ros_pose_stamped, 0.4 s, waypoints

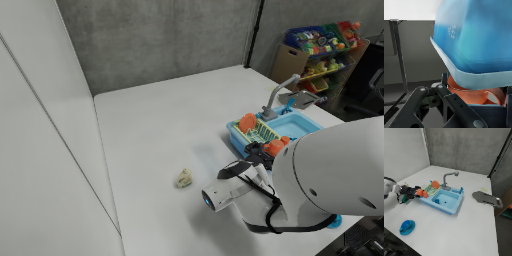R 555 30 125, 18 -98 -3, 98 18 3, 68. Camera 285 537 640, 66 -36 -66, -47 -88 2
pose: {position: {x: 0.5547, y: 0.0298, z: 0.1248}, orientation: {x: 0.466, y: 0.544, z: -0.440, w: 0.542}}
gripper: {position: 0.0676}

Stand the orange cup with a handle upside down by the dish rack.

pose: {position: {x: 0.5603, y: 0.0364, z: 0.1214}, orientation: {x: 0.466, y: 0.545, z: -0.427, w: 0.551}}
gripper: {position: 0.0274}
